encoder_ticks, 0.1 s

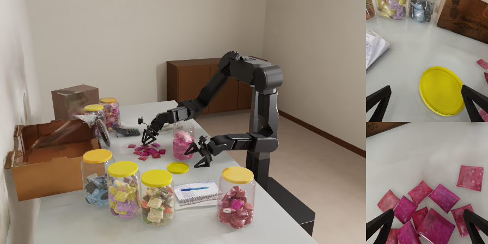R joints -40 6 43 -69 -42 -44 46, 604 -73 54, 65 9 -76, -12 -97 -22, 99. L joints -4 1 8 104 14 3 -32, 440 246 68, 93 4 -38, 15 -95 27, 99. Camera 981 1630 809, -32 -88 -34, -94 34 0
1597,2118,2540,1266,1569,1545,2577,99,2003,2064,2136,3235,2209,2087,1678,99

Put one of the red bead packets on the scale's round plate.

1472,2128,2653,1387,1502,1441,2626,99,2003,2064,2136,3235,2209,2087,1678,99
